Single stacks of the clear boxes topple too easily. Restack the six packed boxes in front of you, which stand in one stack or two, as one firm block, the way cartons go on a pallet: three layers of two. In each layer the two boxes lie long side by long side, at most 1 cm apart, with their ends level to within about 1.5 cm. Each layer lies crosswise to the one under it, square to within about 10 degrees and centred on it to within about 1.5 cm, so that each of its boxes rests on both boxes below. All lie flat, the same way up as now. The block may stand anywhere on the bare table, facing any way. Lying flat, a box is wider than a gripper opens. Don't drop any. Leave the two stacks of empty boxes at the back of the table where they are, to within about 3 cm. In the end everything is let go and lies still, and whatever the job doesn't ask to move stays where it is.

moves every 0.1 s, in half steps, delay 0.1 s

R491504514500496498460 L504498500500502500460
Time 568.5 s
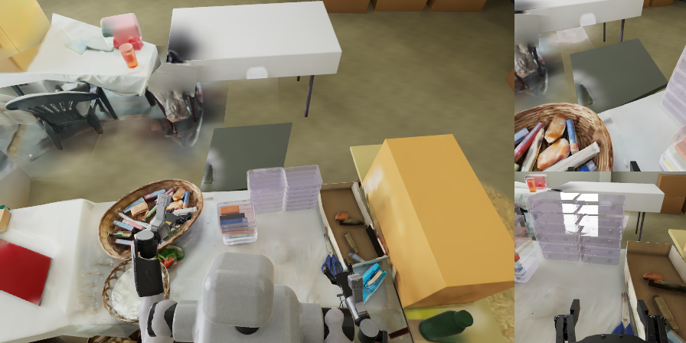C556 R572804345478526594598501522071e560755215 L413805403523560577596500471071e410793277

R481510529500492494460 L508494500500504500460
R466514554500484490460 L516490497500508500460
R455518570499478486462 L522486497500510502462
R438516591503468482474 L530480495498514502474
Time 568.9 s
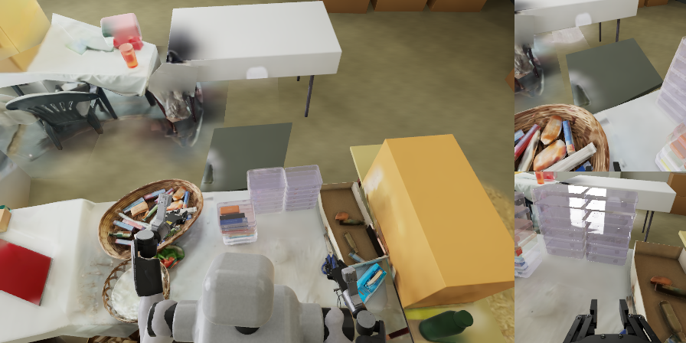C556 R567807352473529592595495530018e565760220 L415804402526560575594500467018e408793278

R427518604501462478491 L538476494498520502491
R421508608501460476500 L538474496500524504500
R419500604503460476500 L538476496500526504500
R418492596503460476500 L536476494498528504500
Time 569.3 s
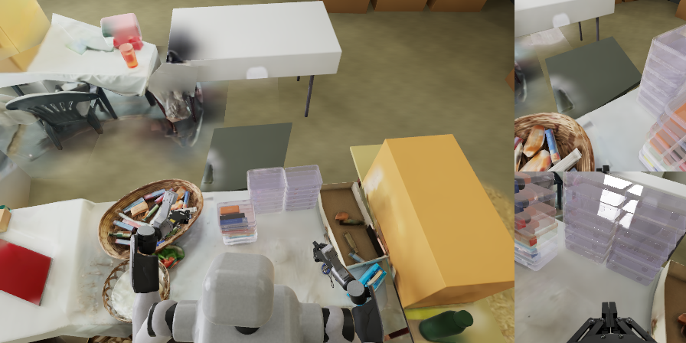C556 R552812372455536582582482554000e582772239 L423800401536562570588501453000e402790280

R418486590503460476500 L536478494498530504500
R418476582503460474500 L534476496498534504500
R419470574503460474500 L534478494496536504500
R419458566503460474500 L532478497498538506500
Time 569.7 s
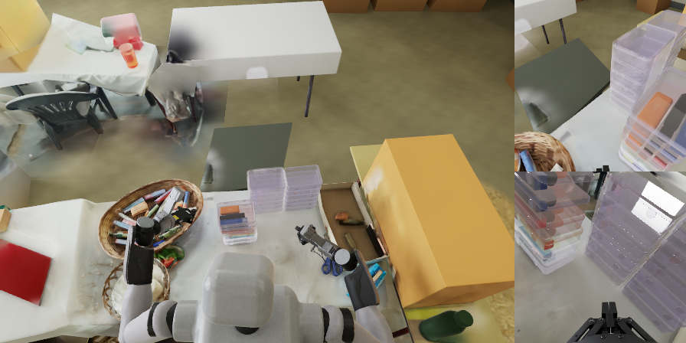C556 R535811387441547566559469575000e593778265 L432795399551564558575501434000e392784286

R421452562503460474500 L534478496498540506500
R420440554505460476500 L532478497496544506500e440430555
R420432548505460476500 L532476497496546506500e443422563
R420426536503462478500 L524480497496544510500
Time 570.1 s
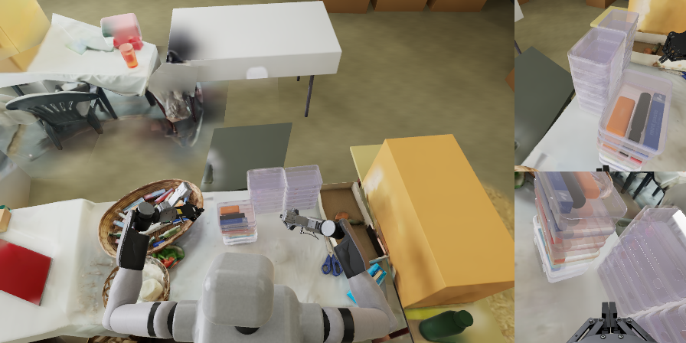C556 R519804397434559546527462588000e594777293 L440791397565566538550501413000e382773296

R421422530503464478500 L530478497498546508500
R433428521503470482500 L524480501498540504500
R443436515503474486500 L520482503498534504500e475420555
R460456508501482488500e497446562 L506488504498524506500
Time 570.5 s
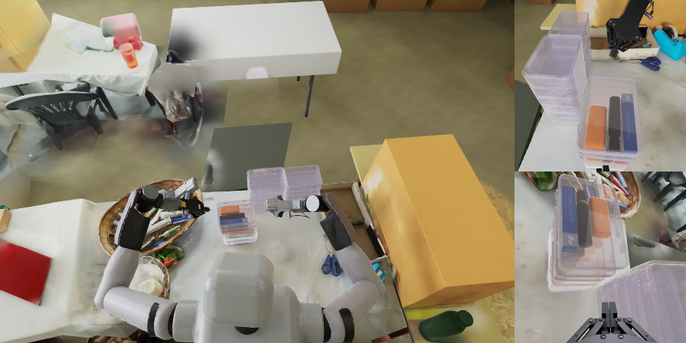C556 R505791401434569530499460592000e588771315 L447787395571569514520500402000e378762309

R470466505502488492500e508444544 L500492504500514506500
R494484506504496494500 L500496502500506502500
R500494504
hold
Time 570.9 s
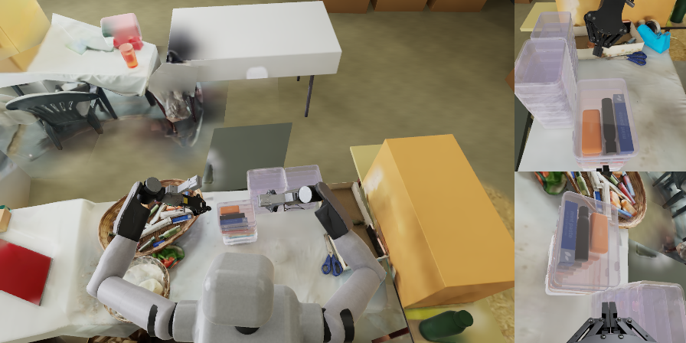C556 R500785402436572526491459591000e588763323 L448786396570571508511500401000e376754314

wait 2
R496520496498498500500 L498518496
R492538494 L498536492
R486564495498498500500 L502562490498498500500
R482580493e502510490 L506578492e491496486
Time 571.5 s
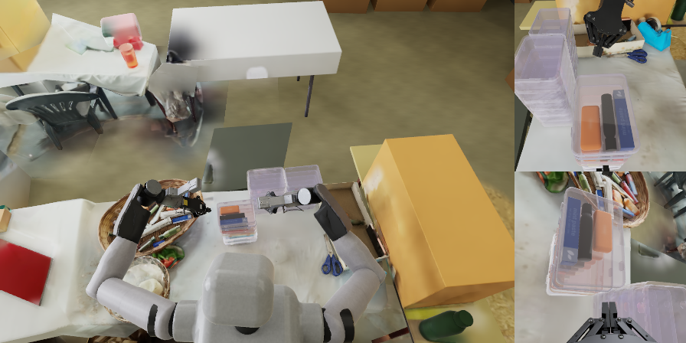C556 R499790401435572526490459591000e588764323 L447791395570571508511501401000e375754313

R471562489e498504498 L524560493e496494498
R468536491 L530536499
R466510492500496500500 L534508502
R471500487500494502500 L530498495502502498500
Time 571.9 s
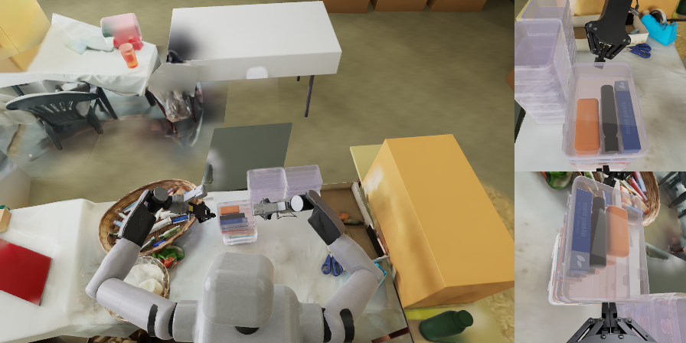C556 R493800400435572525490460591000e587766322 L451801395570571508512499401000e375754313

R484496491 L520494497
R484496491 L518494493e498492504
R484496491 L518494493e498492504
R484496491 L516494493
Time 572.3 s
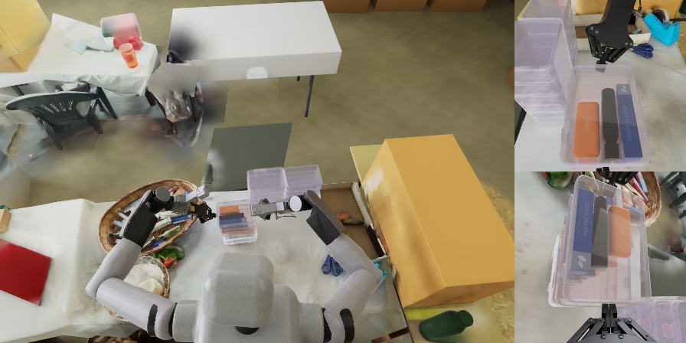C556 R493801400436572525489459591000e586766323 L452801395570571509513500401000e375754313

R484496491 L518494493500504496500
R484496491 L518494493500504496500
R484496491 L518494495
R484496491 L518494495
R489482486 L526480489
R495470482 L533466484
R516466467502494500500 L555464467504502496500
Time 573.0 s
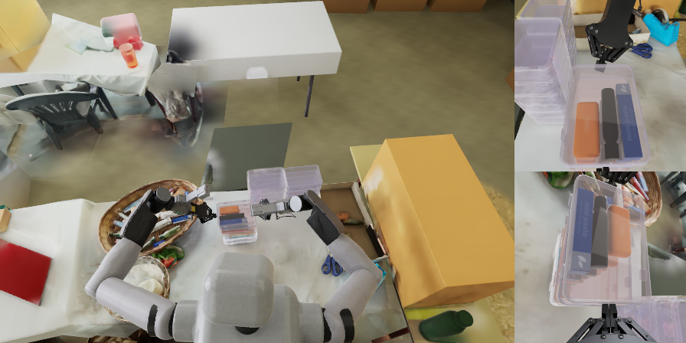C556 R494800399436573525489460591000e587766322 L453800394569572508513499401000e375754313

R534470454502492500500 L572468453504500496500
R555482437500490498500 L595480428500500496500
R571490427500490496500e571460437 L608488417500498496500
R578496420500490496500e577450424 L618490406502498494500
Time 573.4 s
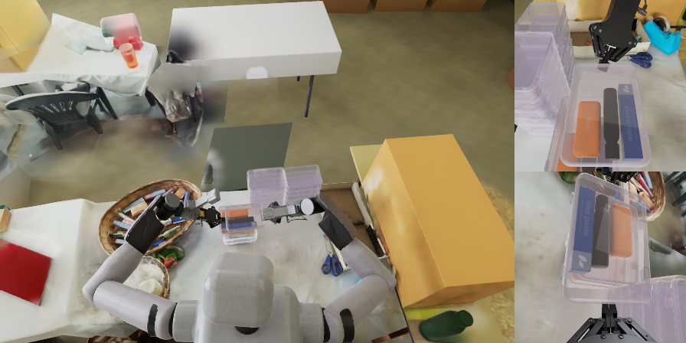C556 R505795392438574524486459590000e596761314 L465796386568572513518500402000e374754310

R582498418502488496500 L622490402502498494500
R576508422502490496500 L618496406500500494500
R569516429500492496500 L610502415500500492500
R553546437498490496500 L597532425500498492500
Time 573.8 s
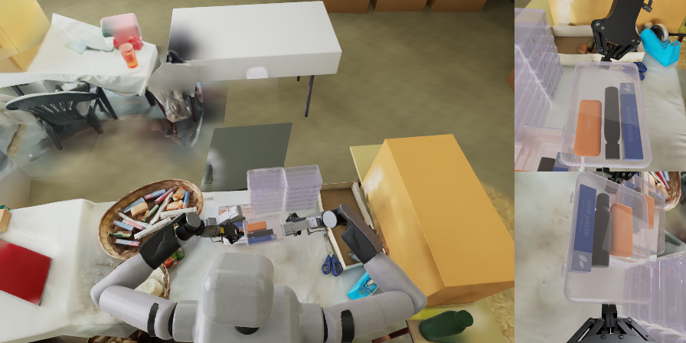C556 R524796379440577523480458589000e609751299 L484798371567572518525501403000e378762308

R541572444500490496500 L585556432500498492500
R533596444498490496500 L579578434500498492500
R531608444496490496500 L579588436500498492500
R529610445496490498500 L579592436498496490500
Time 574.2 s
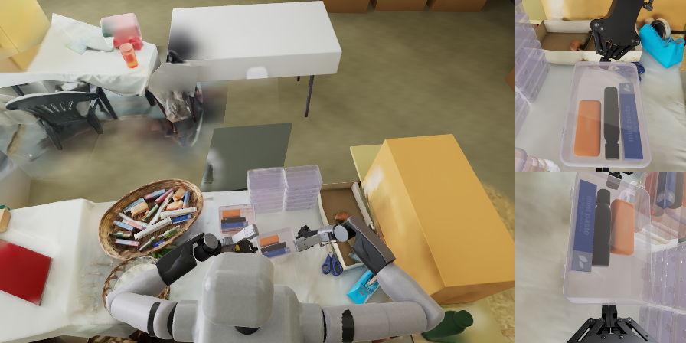C556 R537811371444580522473458587000e614744289 L497813361566572523530503405000e385774303

R527608445496490500500 L579590440498494490500
R525606445496492500500 L575586442498494492500
R523602445496492500500 L574582447498494492500
R514586451496492500500e493530488 L566566457498494492500
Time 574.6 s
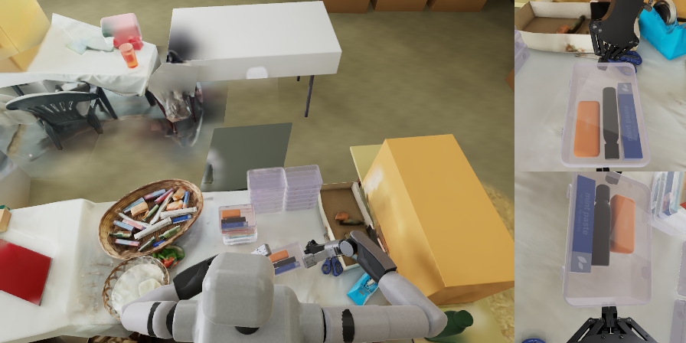C556 R548833364447582520468458585000e614744285 L508835350565572526535502406000e394784296

R504572458496492502500e491532488 L556552465500496492500
R493548468498494504500 L545528480502498492500
R487532473498496504500 L537512486500498492500
R479514479498496506500 L528494497502498494500
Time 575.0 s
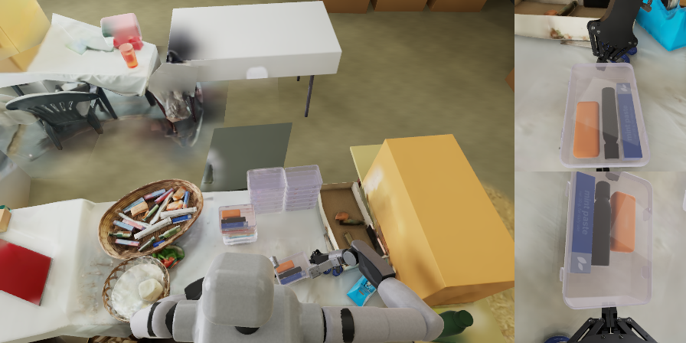C556 R554846360449584519465459584000e613748284 L515848344564572527538501408000e400788291

R473504481496496506500 L524484499502500494500
R471498483496494506500 L520480503504500494500
R471498485498494508500 L520480505504500494500
R469498485498496508500 L520478505502500492500
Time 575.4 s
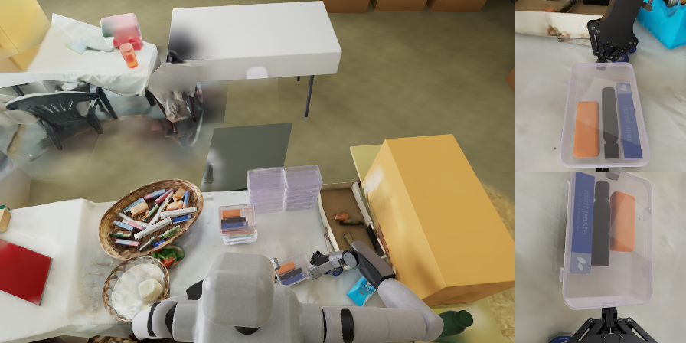C556 R554847359450584519464460584000e613749284 L516849343564572527539501408000e401789291

R471498485498496506500 L520478505502500492500
R471498483496496506500 L520478505504500492500
R469498483496496506500 L518478505504500494500
R469498485498496508500 L518478505502500494500
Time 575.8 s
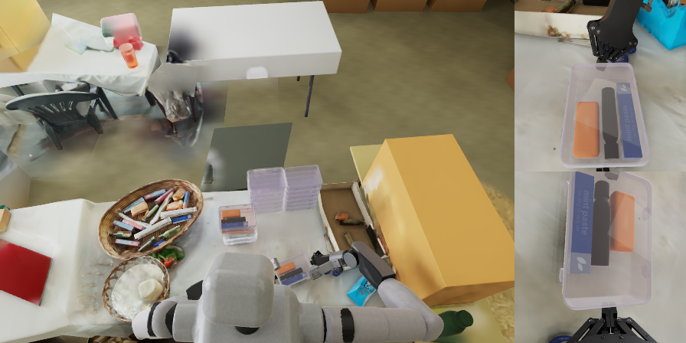C556 R555848359450584519464460584000e613749284 L516849343564572527539500408000e401789290

R469496485498496508500 L518478505502500494500
R471498485498496506500 L520478507504500492500
R471498485498496506500 L520476507504500492500
R471498483498494506500 L520476505504500492500
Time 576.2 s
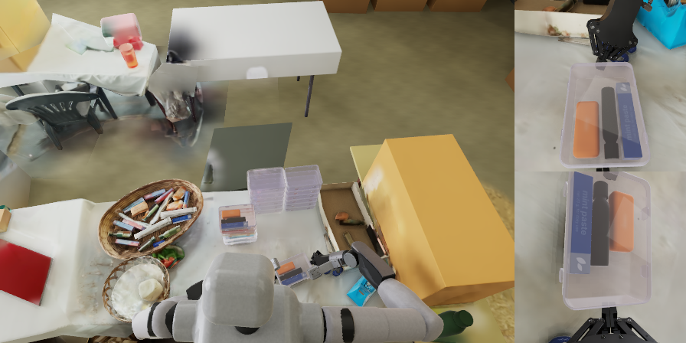C556 R554848359450584519465459584000e613749284 L516850343564572527539500408000e401789290

R471498483496494506500 L520478505504500494500
R471496483496496508500 L520478505502500494500
R469496485498496508500 L518476505502500494500
R471498485498496506500 L520476507504500492500
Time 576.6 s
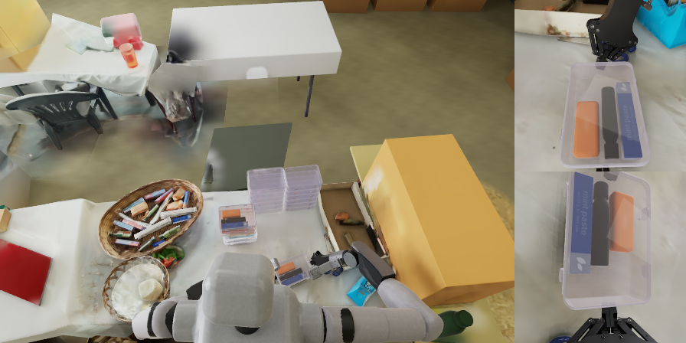C556 R554848359449584519465460584000e613749284 L516850343564572527539500408000e401789290

R471498485498496506500 L520476507504500492500
R471498485498494506500 L520476507504500492500
R471496483498494506500 L520476507504500492500
R469496485498496508500 L518476505504500492500
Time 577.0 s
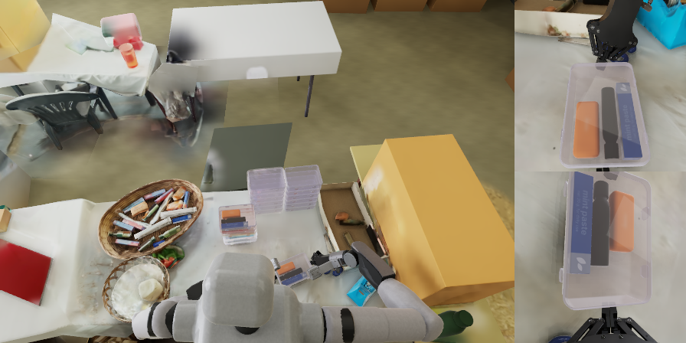C556 R554848359450584519465460584000e613749284 L516850343564572527539500408000e401789290

R469506485498494508500 L518486507504500494500
R469516487496494508500 L520496507502498494500
R469518487496494506500 L520498507502498494500
R469516489498494506500 L522494507504498492500
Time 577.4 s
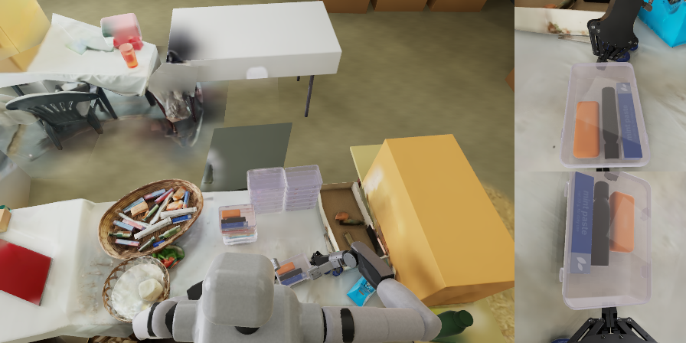C556 R554850359449584519464460584000e612750284 L516852343564572528539500408000e402790290

R469508487498494506500 L522488505504498492500
R469502483498494508500 L520484503502500494500
R469498483496494508500 L518484503502500494500
R469500481496494506500 L518484503502500494500
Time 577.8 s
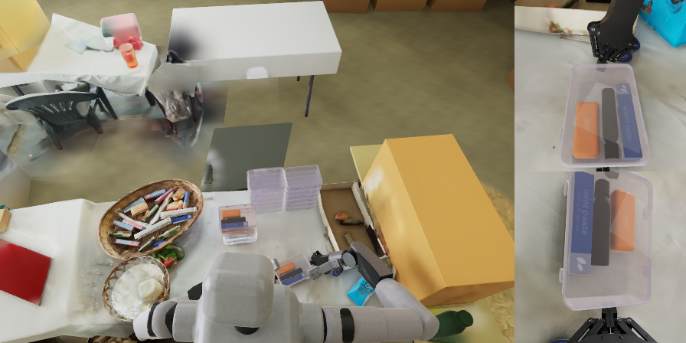C556 R555851360449584519464459584000e612752285 L516853344564571529540501408000e402790290

R467500482498494506500 L518482503502500494500
R467500482498496508500 L518482503502500494500
R467498482496496508500 L518484503502500494500
R469498481496494506500 L518484503502500494500
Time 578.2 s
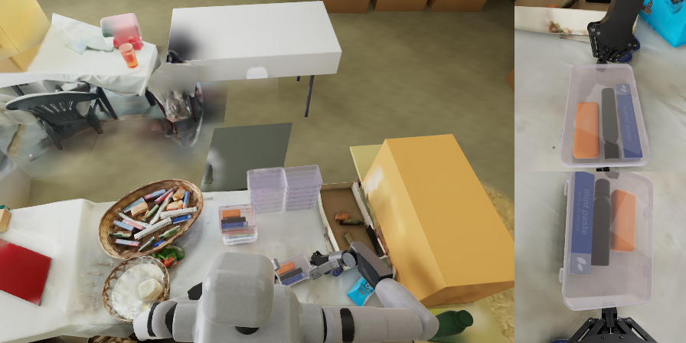C556 R555851360449584519463459584000e612752285 L516853344564571529540501408000e402790290

R469498481496494506500 L518482503502500494500
R467498482496496508500 L518482503502500494500
R467498484498496508500 L518482503502500494500
R482500491498498506500 L508490498500500496500
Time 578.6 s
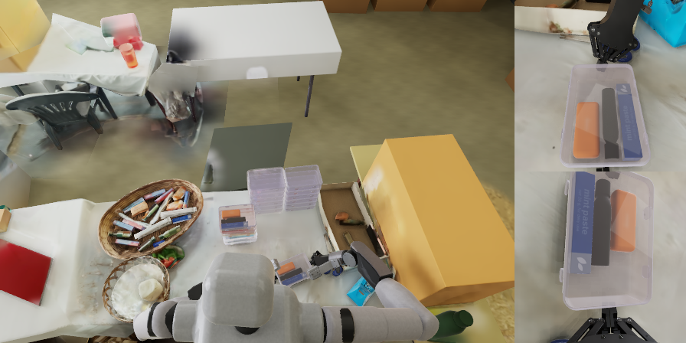C556 R555851360450584519463459584000e612752285 L516853344564571529540501408000e402790290

R498500500498498502500 L500498492500500498500
R514496507 L481494487
R531490517 L465488482
R521472517500504500500 L466472494500502502500
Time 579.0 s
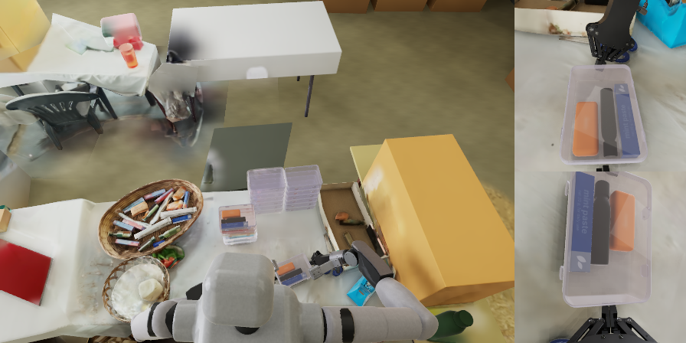C556 R557851360448583517463460584000e612752285 L513852342565570529540500408000e399788289

R501454516500504502500 L478454507502504502500
R475434519500502504500 L471430529506506500500
R463424530500506506500 L456422542506508502500
R446414541500506508500 L437416559508508504500
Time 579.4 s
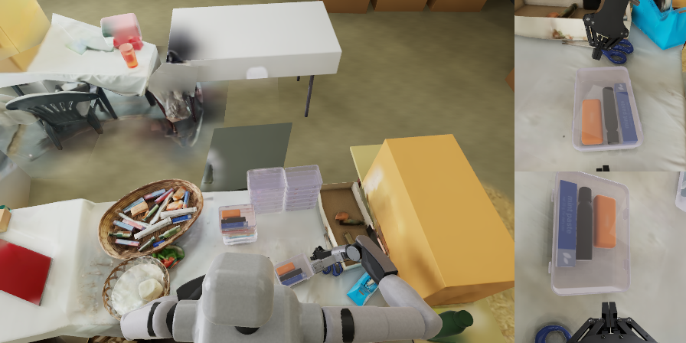C556 R554841363447583517467461586000e613749286 L507842344565571526536501407000e392783290

R438414547500504506500 L427410567510508502500
R428410551502504508500 L421410572512508501500
R426408551502506508500 L421410572510508504500
R428410551500504508500e480540533 L423412570510508504500e455438514
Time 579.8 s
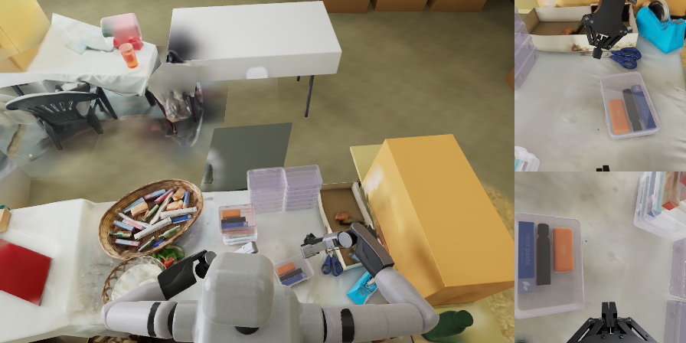C556 R542825372444581519473461588000e612750289 L493825355566571525530506405000e381772296

R426408551500504510500e474542541 L423410572512508503500e460438508
R424408552503506512500 L423412570510508502500
R424408550502506510500 L421412574512508501500
R418424554502504508500 L412432580512508503500
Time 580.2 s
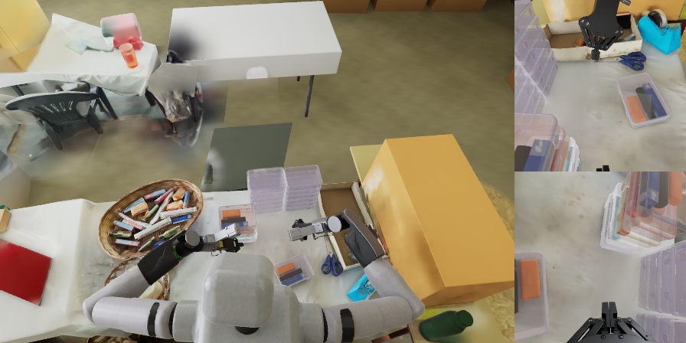C556 R528808381441578520479461590000e607757298 L478807368568570523522511403000e373759298

R413440558502504508500 L406446582510508504500
R409466560500504508500 L402470585508506504500
R409484560500504510500 L402486585508504504500
R420496550500504508500e455508560 L417500572506504502500
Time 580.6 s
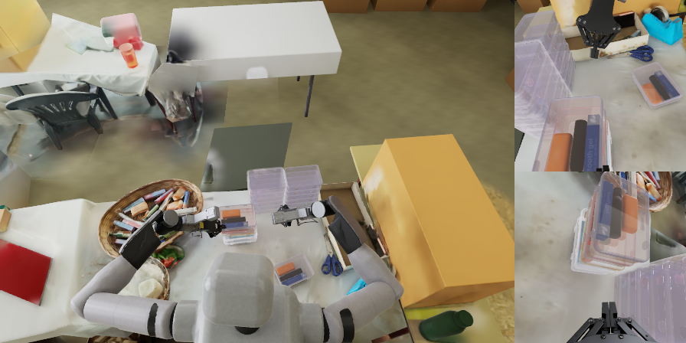C556 R511798393437575523485460590000e598763311 L460799383568569522515517403000e369751300

R434502541500504506500e464498548 L433504559506504502500
R457502528 L458506540
R471504517 L473504527
R486502511 L489502513
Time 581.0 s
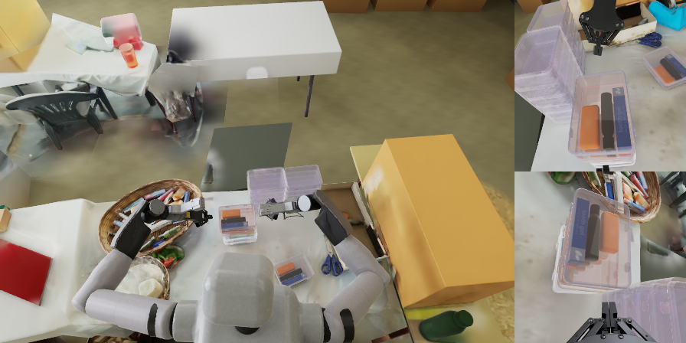C556 R500799400435572524489459591000e591764320 L447799393568570523512520403000e370751303

R494500504 L498500504
hold
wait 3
R504514498500504500500 L510514502502504498500
R508528494500506500500 L516530505502506500500
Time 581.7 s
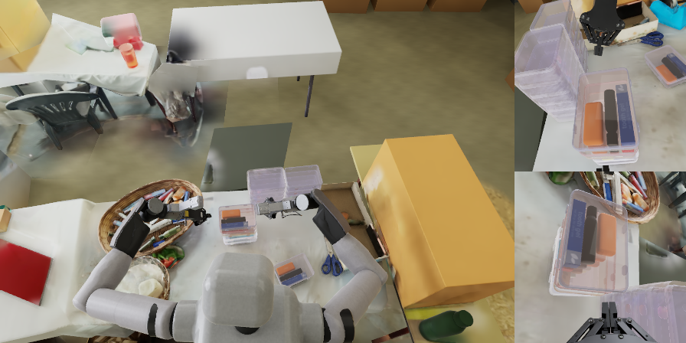C556 R499799401435572525489459591000e589765321 L447800394568569523512521403000e371752303

R502550490 L516550503
R492564492 L518558503
R476548491 L528544501
R463524490 L538526500
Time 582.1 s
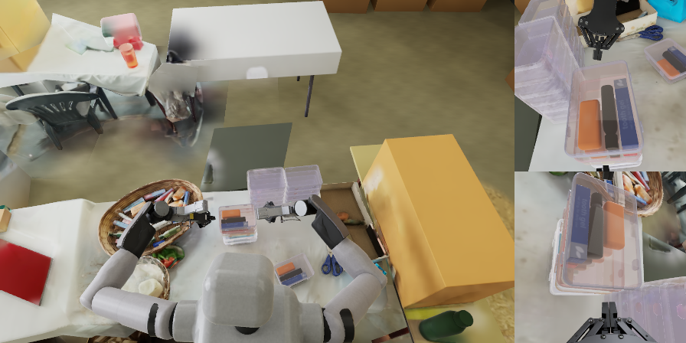C556 R498809400436572527491459591000e589767319 L450809395568569522509522403000e373756305

R463504490498498502500 L534506498500504498500
R469498485498496504500 L530494495500506496500
R477496487500496504500 L522492495
R479496487500496504500 L520492495
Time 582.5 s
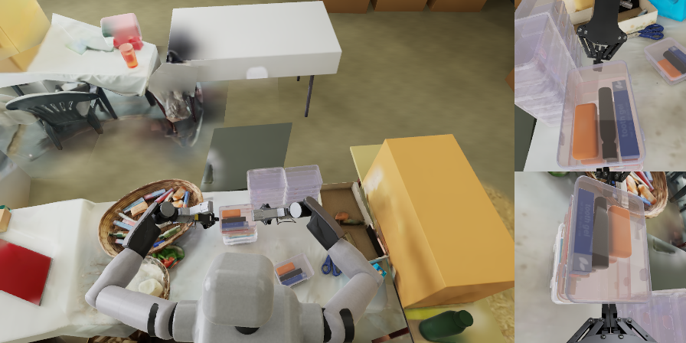C556 R495811400437573527492459591000e587769319 L454811396568570521509521403000e375758307

R479496487500494504500 L520492495
R479496487500494504500 L522492495
R479496487 L522492495
R479496485 L522492493502504496500
